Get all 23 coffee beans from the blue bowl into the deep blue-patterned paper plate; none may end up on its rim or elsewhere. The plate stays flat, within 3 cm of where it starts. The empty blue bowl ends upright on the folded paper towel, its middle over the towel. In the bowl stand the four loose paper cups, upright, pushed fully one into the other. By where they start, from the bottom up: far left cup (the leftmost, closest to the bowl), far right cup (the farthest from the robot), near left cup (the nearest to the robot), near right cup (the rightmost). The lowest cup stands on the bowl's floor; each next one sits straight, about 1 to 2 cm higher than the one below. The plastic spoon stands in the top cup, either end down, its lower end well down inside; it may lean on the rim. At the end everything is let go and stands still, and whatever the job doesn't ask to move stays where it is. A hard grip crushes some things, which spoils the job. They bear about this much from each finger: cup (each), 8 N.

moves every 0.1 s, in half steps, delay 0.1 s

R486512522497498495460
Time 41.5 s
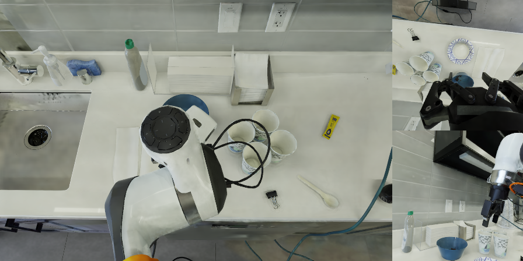C563 R489662311503597524400506492084e520567185

R472524544496494489460
R450540584492490479460
R431554618490488472468
R420566643487488470477
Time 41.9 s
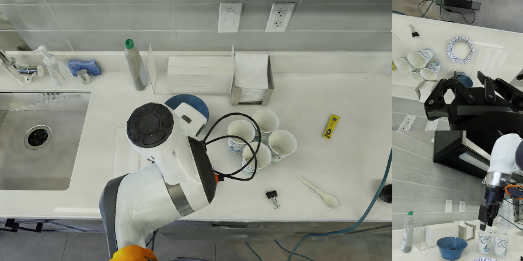C563 R485665317511597524402514486053e519567196

R415574654484490470487
R412576660481490470500
R414574664482492469500
R415576660482492469500
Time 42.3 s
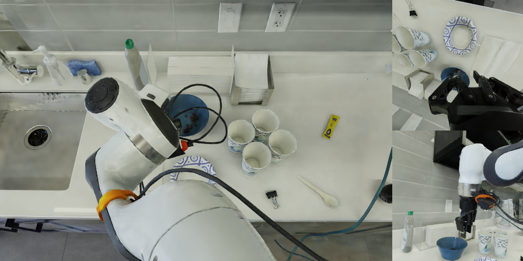C563 R473676336525595519407529476040e514573225

R416578655484492470500
R444584624489496477500
R475588598493500483500
R497562564496502489500
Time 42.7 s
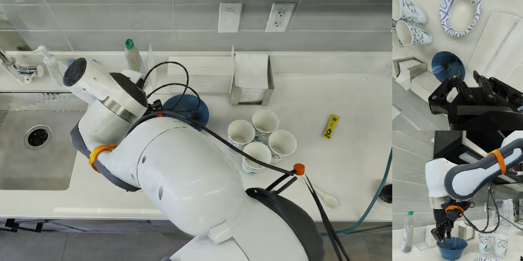C563 R463688353535592515413538468040e509586249

R508530539498504493500
R507500522500504494500
R505484512500504494500
R505482507500502494500
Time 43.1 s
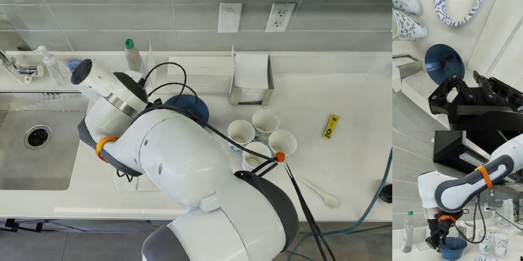C563 R463694357536592513413539469040e506593256

R505488504
R505494504
R505500504
R503504503
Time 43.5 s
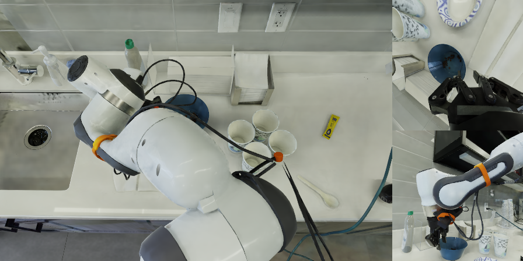C563 R464692357538592513414540469040e506593256

R503504503
hold
hold
hold
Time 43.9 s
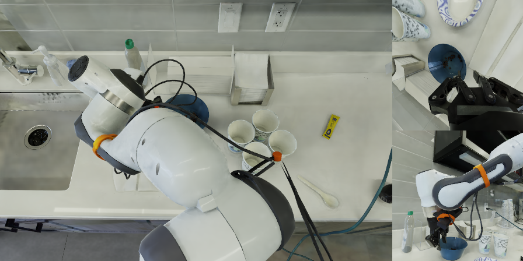C563 R464692358538591513414541469040e505594256

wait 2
R507512501
R514526502
R520540504
R522548506
R519550506
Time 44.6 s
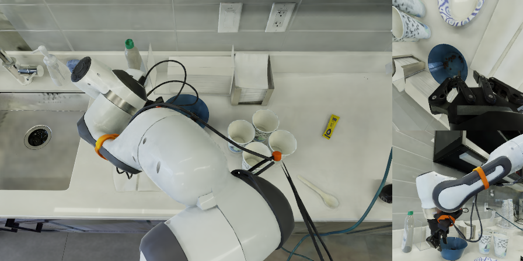C563 R466696358540591512414542469040e505595257

R516548506
R510534504505498504500
R504520501505498504500
R500510500503500505500
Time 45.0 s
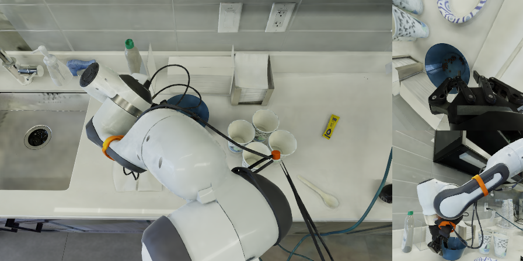C563 R469701359541591512415542469040e506597259

R498506499503500505500
R498504499503500505500
R498504499503500505500
R500504497503500505500
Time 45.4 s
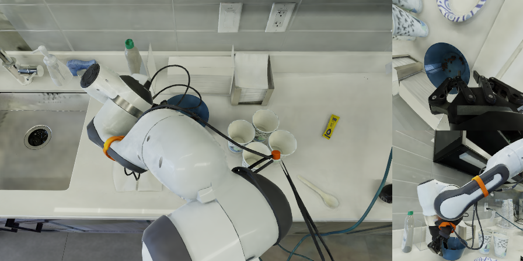C563 R468701360540591513415542468040e506597259

R501502496
R502498494
R501494493
R498494493
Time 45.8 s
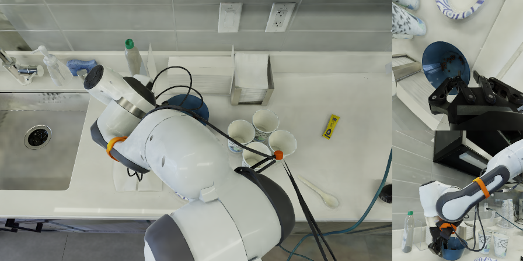C563 R469702360538591513414540468040e506596259

R497494495
R498498496
hold
hold
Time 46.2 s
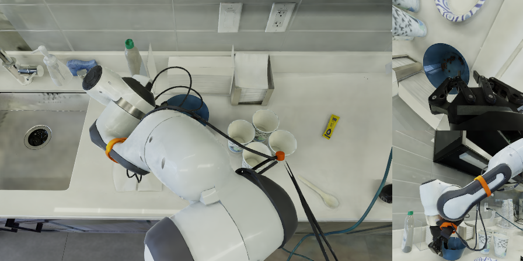C563 R468701359538591514414541469040e507595258

hold
hold
hold
R497502503
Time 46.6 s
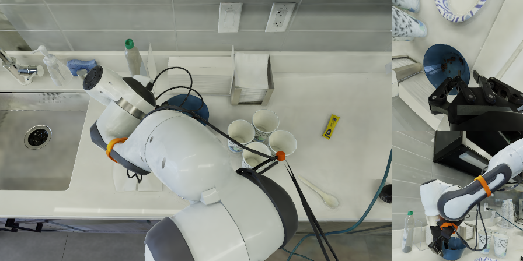C563 R469701359538591514414541469040e507595258

R497502503
R497502503500500500460
R497502503500500500460
R497502503500500500463
R497502503500500500472
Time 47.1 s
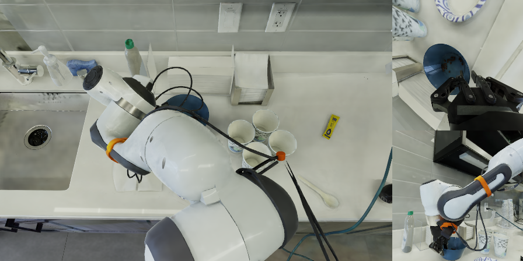C563 R469701359538591514414541469018e507595258

R497502503500500500481
R497502503500500500491
hold
hold
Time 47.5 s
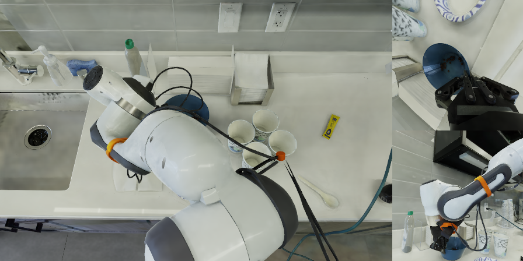C563 R469701359538591514414540469004e507595258

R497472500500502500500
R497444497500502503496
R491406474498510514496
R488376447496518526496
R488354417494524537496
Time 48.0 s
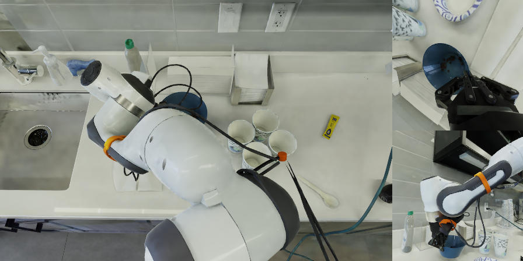C563 R465694359532594513410534473004e508591255

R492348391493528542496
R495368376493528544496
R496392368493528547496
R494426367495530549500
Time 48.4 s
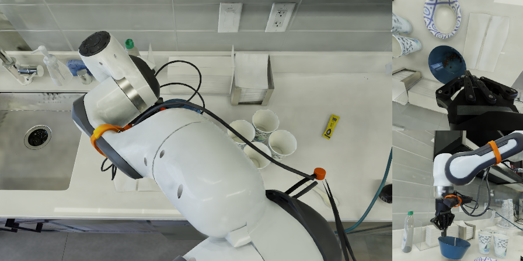C563 R459673347509599506401509489000e514580242

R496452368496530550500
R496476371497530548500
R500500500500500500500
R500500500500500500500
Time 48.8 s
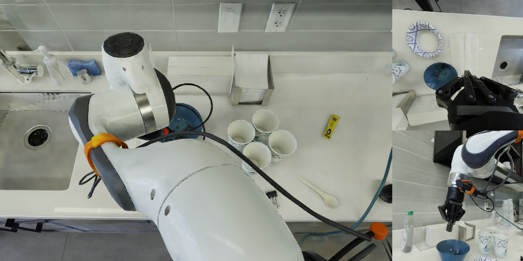C563 R456667332486599504401486503000e517572228

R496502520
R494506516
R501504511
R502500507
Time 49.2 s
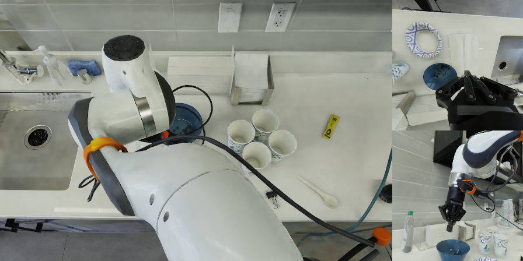C563 R455667335487599504401487501000e517572228

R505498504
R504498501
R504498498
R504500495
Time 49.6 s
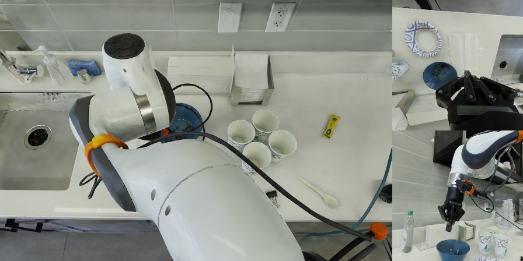C563 R455667336487599504401487501000e517572229

R503500497
hold
hold
hold
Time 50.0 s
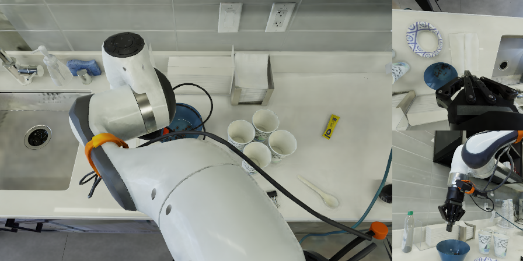C563 R455667335488599503401488501000e517573229

R499514510501492487540
R500528518503486476540
R496544531503478463537
R488556540503472457528
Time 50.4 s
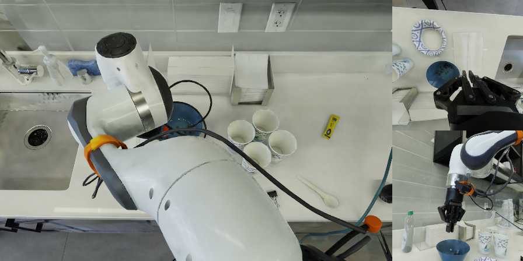C563 R457669337498600504400499496020e516575233

R485564548501468453519
R485566553501468450511
R489574557501468450500
R491578559503468452500
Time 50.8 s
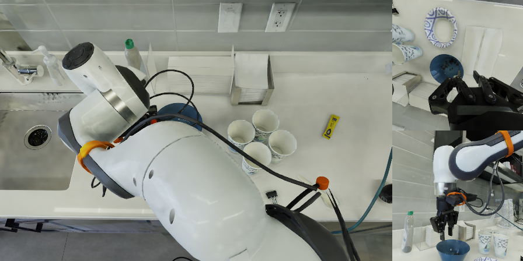C563 R457678343524597508405525480039e511582243

R499584550501476463500
R507586541501484474500
R507560525499490486500
R505532515501494493500
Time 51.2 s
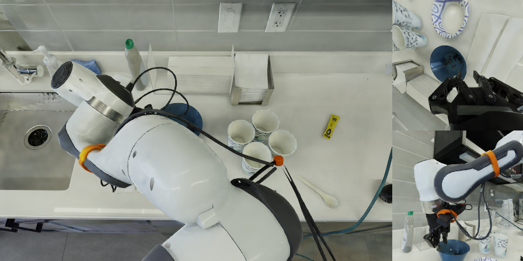C563 R459691349538592511413540471039e506589252

R496508507
R490496502
R487494499
R490498496
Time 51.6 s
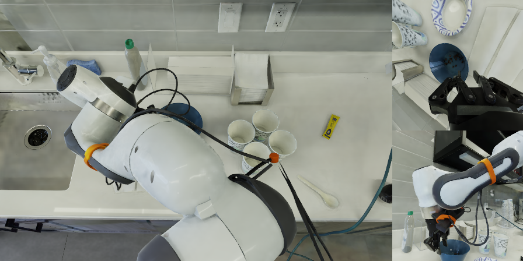C563 R459692350539591512413541471039e505591254

R493498496
R497500497
hold
hold
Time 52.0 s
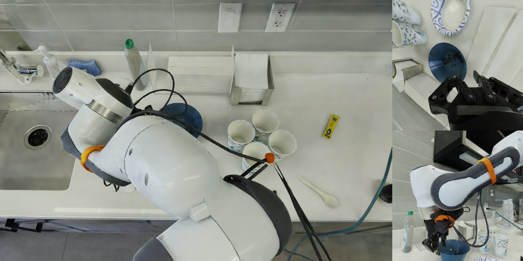C563 R458692350540591513414542471039e504591253

hold
hold
hold
R498502496
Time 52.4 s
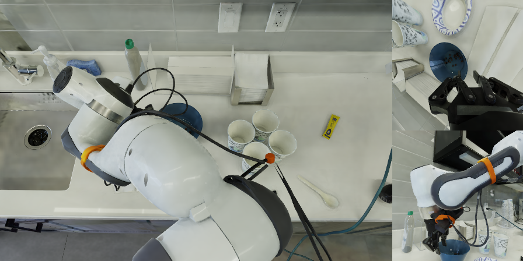C563 R458692350540591513414542471039e504591253

R500502494
R500502494
R500502494
R501502496
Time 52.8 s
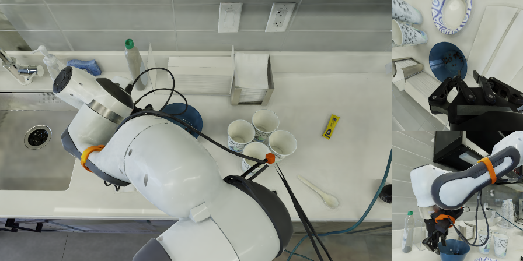C563 R458692350540591513414542470039e504591253

hold
hold
hold
hold
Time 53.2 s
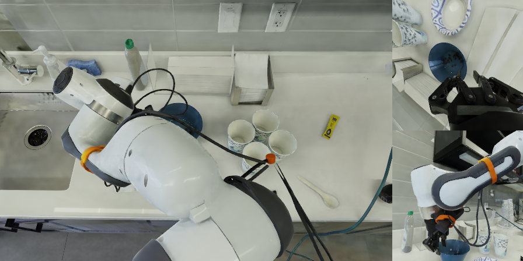C563 R458692350539591513414541470039e504591253

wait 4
R504514501
R510530506
R516542506
R520550510
R518550513
R514548515
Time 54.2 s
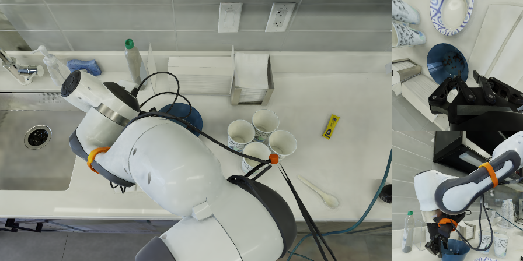C563 R461697349539591512414540470039e505591253

R507536514
R502524513
R498514511
R497508513
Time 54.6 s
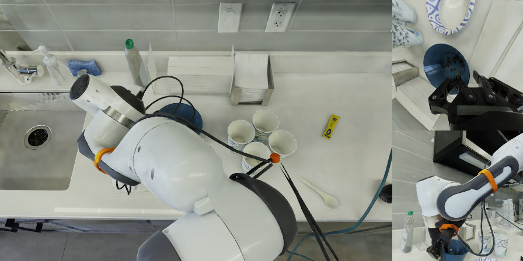C563 R462701349538592511413540469039e505592254

R497508513
R498508511
R498508511
R495506509
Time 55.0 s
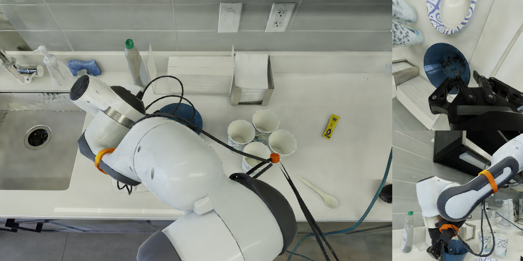C563 R463701350539591512414541469039e505592255

R493504508
R495500506
R495498503
R496498502
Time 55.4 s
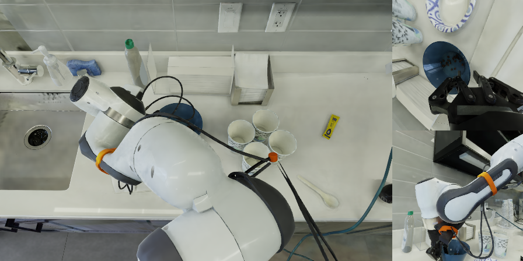C563 R462702351539591513414541469039e505593255

hold
hold
hold
R503498497
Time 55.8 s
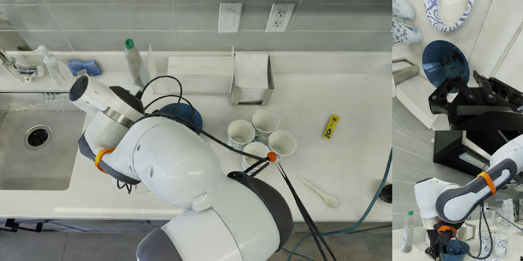C563 R462702351539591513414541470039e505593256

R503498497
R503498497
R503498497
R503498497
R503498497
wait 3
R500500500500500500460
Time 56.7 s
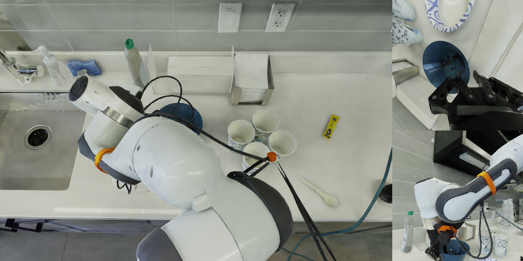C563 R462702351539591513414541470039e505593256

R500500500500500500460
R500500500500500500463
R500500500500500500473
R500500500500500500482
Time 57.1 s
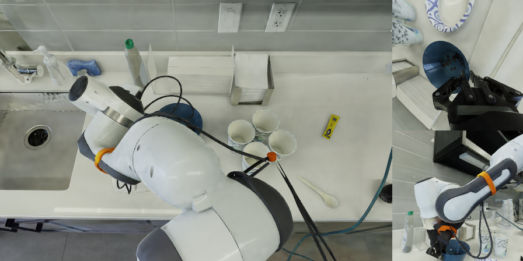C563 R462702351539591513414541470008e505593256

R500500500500500500491
hold
hold
R500468497499502504500
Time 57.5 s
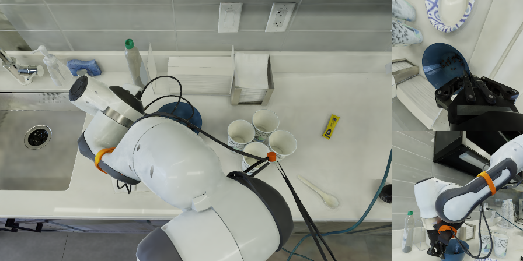C563 R462702351539591513414541470004e505593255

R500436494499506507496
R497404476500518521496
R496380459501530535496
R501376445500540545496
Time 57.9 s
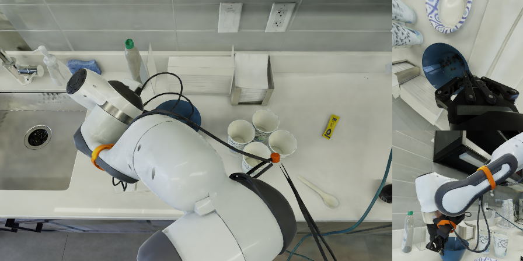C563 R460693351533594510409534476004e507590252

R506384433502546549496
R507404429505548552496
R505422427508548552496
R505440427508550552496
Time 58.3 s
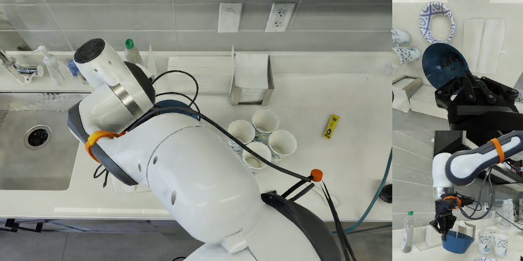C563 R458677344509599505400509498004e513580241

R508452427508552552496
R510462429508552552496
R513468431509554550496
R516472437510550546496
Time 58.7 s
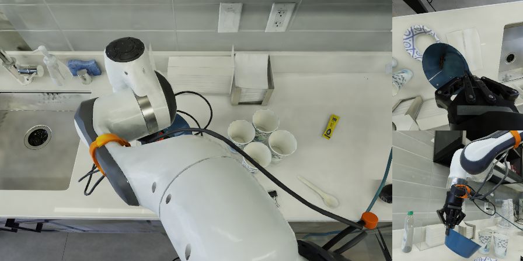C563 R455670335483598505404482523004e517572228

R518474441511546542496
R523480459510532528496
R527486476511518515496
R528490490512510505496
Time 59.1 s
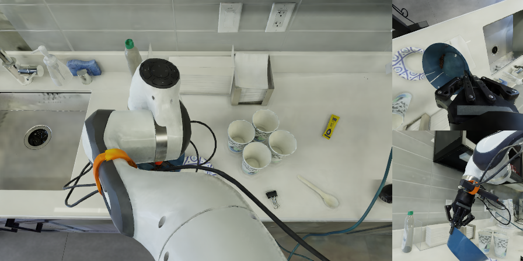C563 R455668328468594510414467539004e517569217

R524494500510506504496
R523494504509504502496
R520494504509504502496
R517494505507502501496
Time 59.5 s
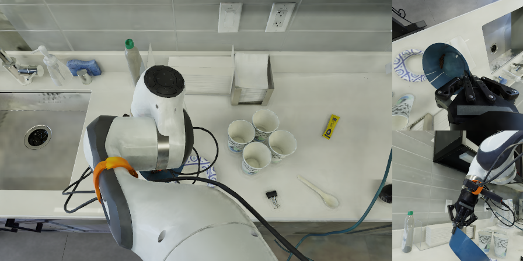C563 R456668328467594513415465540004e517568213

R513494501
R506496500
hold
hold
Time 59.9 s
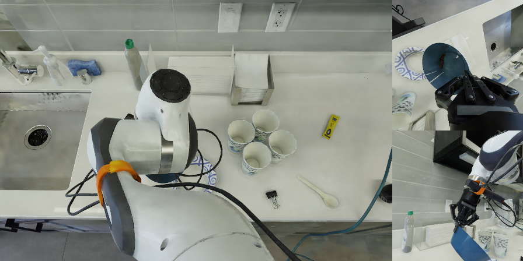C563 R458667328468593515416464540004e517568211

hold
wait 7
R510496495505500515496
R522490490512500529496
R543486482519500538496
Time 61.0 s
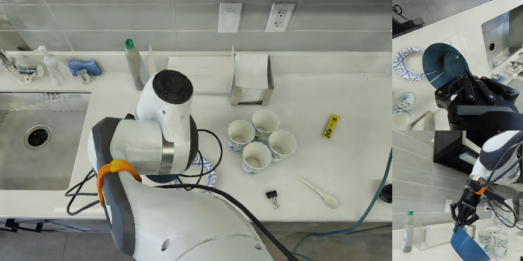C563 R457667328461591516418458539004e517567210

R559480472522500541496
R559478464524502537496
R553478461523502534496
R543480460520500528496
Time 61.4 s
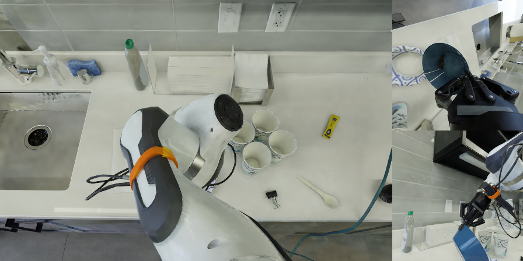C563 R465665327442578525430437534004e519567204

R537484461519500527496
R534486461516498527496
R532484461515496529496
R532484461513496530496
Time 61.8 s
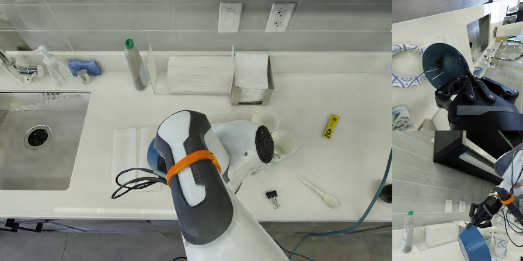C563 R472665324433567533440425529004e521566199

R532482464513496530496
R532482464513496530496
R532482464513496530496
R533482462513498530496
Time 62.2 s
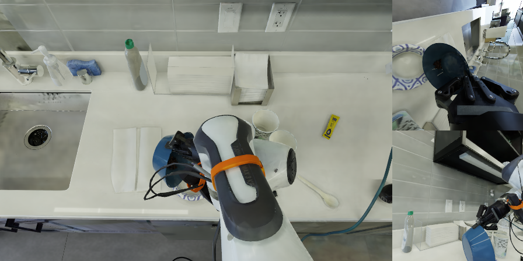C563 R478665321424554536451416523004e523566197

R535482464515498532496
R536482465515498532496
R536482465515498532496
R536482468515498532496
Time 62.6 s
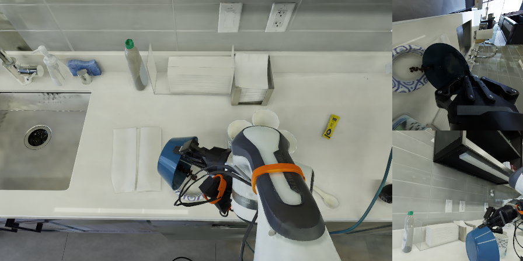C563 R484664317418541540463409517004e525566197

R535482469513498533496
R523486477510498525496
R512490486507498517496
R499492492502498510496
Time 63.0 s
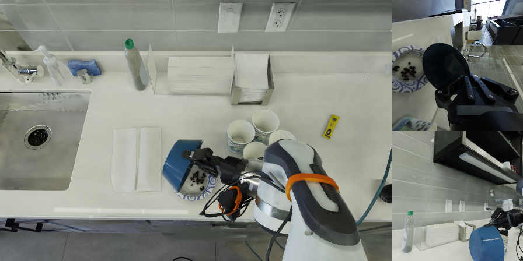C563 R489663314414529542474404512004e527566197

R492492493502496507496
R492490493500496506496
R494492495500498506496
R495494496
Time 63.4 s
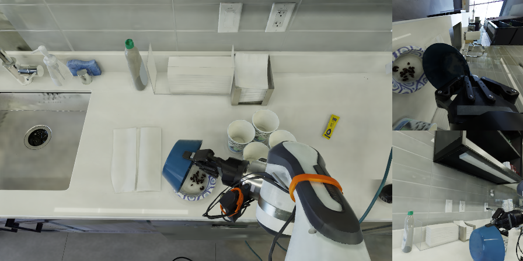C563 R488662314413527541475404511004e527566198

R500496497
hold
hold
hold
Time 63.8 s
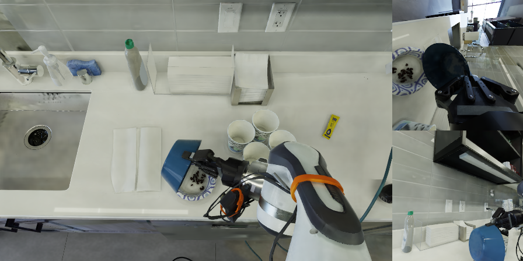C563 R488662313413525541477403510004e527566198

hold
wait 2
R479488508492500485496
R461474517485500471496
R441464528479498455496
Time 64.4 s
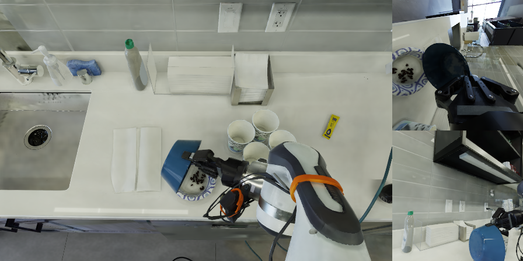C563 R487662314413529541474404513004e526566196

R426450533475496441496
R417456534479496433496
R416468535481494430496
R418490532486492431496
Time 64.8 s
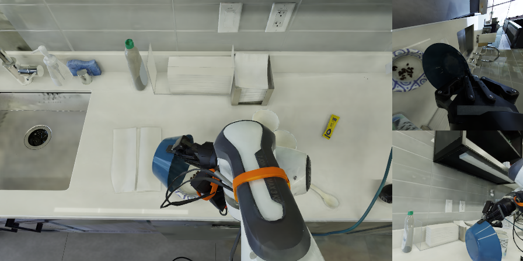C563 R475658317425558531446419521004e522566192

R421508535489490431496
R423522539490488433496
R421528545492486434496
R417534552493486435496
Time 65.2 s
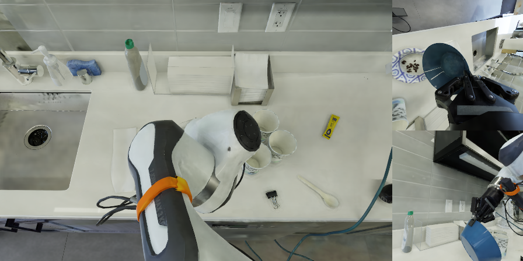C563 R463661316448583519419445520004e518567195

R416536556493486438496
R412540558493486438496
R406542558493484441496
R403548556491484441496
